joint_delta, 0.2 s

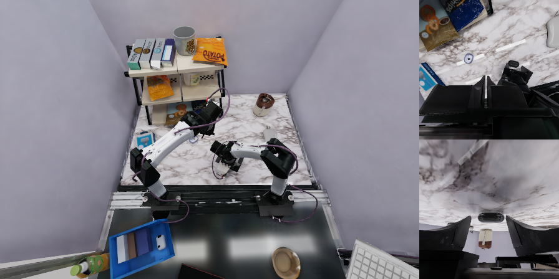R joints 53 106 61 -44 16 -99, 251 -96 21, 22 -15 -96, 46 89 -3, 88. L joints -47 95 96 -57 -18 -25, 302 47 240, 60 -17 -78, -28 -96 0, 0. Camera -166 47 964, 49 0 -87, -1 -100 0

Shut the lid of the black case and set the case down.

R505465528451503506500
